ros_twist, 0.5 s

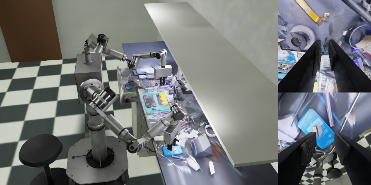R 416 -538 61, 2 -1 -100, -64 -77 0, 37. L 524 232 17, 0 0 -100, 99 12 0, 15. Camera 68 -1616 1218, 11 82 -56, 99 -14 0

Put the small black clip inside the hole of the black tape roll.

right_twist: {linear: {x: -0.005, y: 0.000, z: 0.006}, angular: {x: -0.02, y: -0.02, z: -0.01}}
right_gripper: {position: 0.036}
left_twist: {linear: {x: 0.000, y: 0.000, z: -0.005}, angular: {x: 0.00, y: 0.00, z: 0.00}}
left_gripper: {position: 0.015}
